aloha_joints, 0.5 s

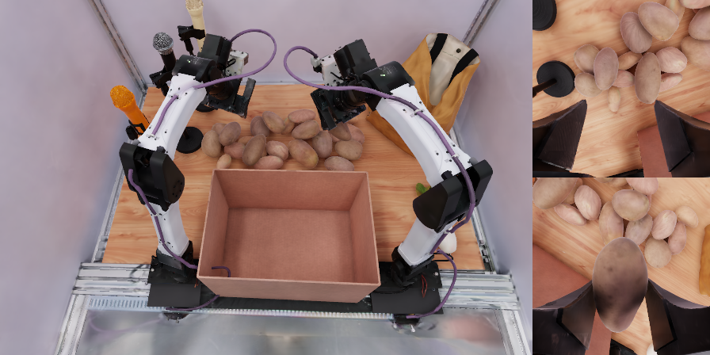R joints 28 98 107 -65 -5 -5, 348 -110 262, 46 32 -83, 57 -82 0, 57. L joints -18 109 113 -64 1 3, 418 172 226, 48 -18 -86, -36 -93 -1, 84. Camera -200 15 947, 48 6 -88, 3 -100 -5
[-0.313, 1.894, 1.968, -1.115, 0.024, 0.057, 0.93, 0.487, 1.719, 1.872, -1.140, -0.079, -0.084, 0.62]

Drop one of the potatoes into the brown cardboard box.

[-0.255, 1.959, 2.043, -1.201, 0.074, 0.146, 0.91, 0.861, 1.597, 2.155, -1.534, 0.024, 0.075, 0.17]
